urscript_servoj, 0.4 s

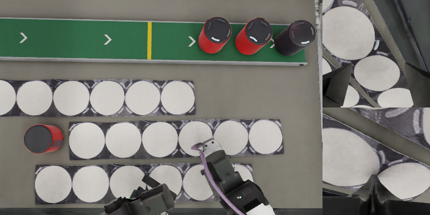R joints 29 77 36 -39 3 3, 166 -215 16, 14 5 -99, 45 -89 2, 0. L joints -65 96 63 -43 16 52, 121 4 60, -17 -33 -93, -88 48 -1, 91. Camera 303 -12 878, 10 -3 -99, 1 -100 3
servoj([0.5141, 1.3461, 0.6198, -0.6800, 0.0441, 0.0448]) # right
rq_move(255) # right
servoj([-1.1339, 1.6775, 1.0992, -0.7528, 0.2805, 0.9136]) # left
rq_move(2) # left

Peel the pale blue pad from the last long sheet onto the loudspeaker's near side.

servoj([0.5204, 1.3573, 0.5952, -0.6357, 0.0355, 0.0508]) # right
servoj([-1.1795, 1.8003, 1.1960, -0.8256, 0.3122, 1.1499]) # left
rq_move(0) # left
